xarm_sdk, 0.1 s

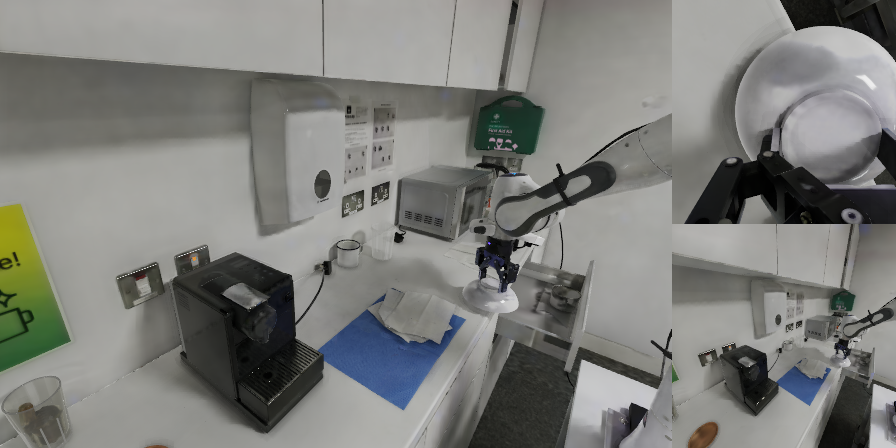R 180 424 70, -1 -1 -100, -49 -87 1, 73. Camera -785 232 600, 71 60 -36, 65 -76 0
arm.set_servo_cartesian([180.0, 424.3, 69.7, 179.4, 0.0, -29.1])
arm.set_gripper_position(701)

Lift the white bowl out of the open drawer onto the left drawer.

arm.set_servo_cartesian([181.7, 427.1, 71.1, 179.8, -0.1, -29.3])
arm.set_gripper_position(307)
